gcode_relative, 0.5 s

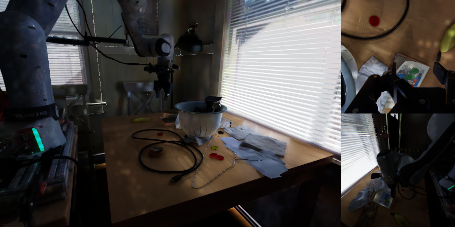R 547 280 172, -11 -1 -99, -32 95 2, 69. Camera 154 -671 373, 41 87 -28, 90 -43 1

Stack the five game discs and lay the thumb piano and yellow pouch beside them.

G91 G1 X45.5 Y-89.3 Z1.7 A0.3 B-2.0 C4.8 S52.7
